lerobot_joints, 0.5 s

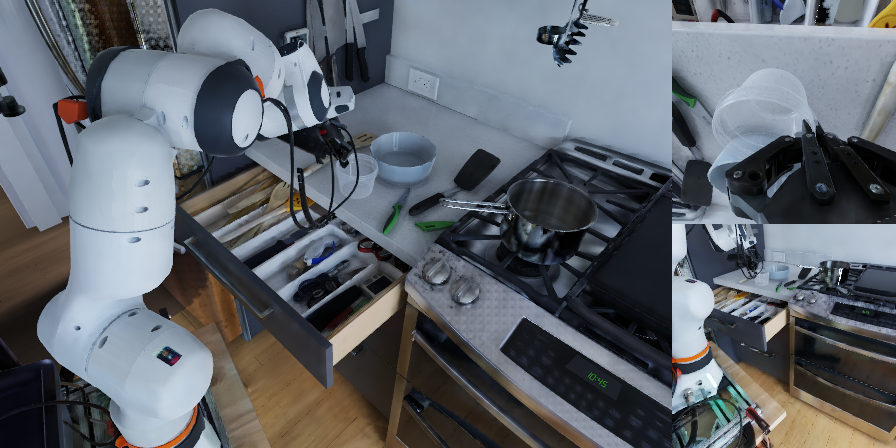R joints 32 20 7 -106 -29 143 42, 576 413 63, 38 -1 -92, -24 96 -11, 5. Camera 77 -434 720, 37 65 -66, 87 -49 -1
{"j1.pos": 31.6, "j2.pos": 20.3, "j3.pos": 7.5, "j4.pos": -106.2, "j5.pos": -28.6, "j6.pos": 142.7, "j7.pos": 42.5, "grip.pos": 6}

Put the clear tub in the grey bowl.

{"j1.pos": 31.6, "j2.pos": 16.0, "j3.pos": 8.7, "j4.pos": -104.3, "j5.pos": -25.4, "j6.pos": 136.8, "j7.pos": 39.4, "grip.pos": 0}
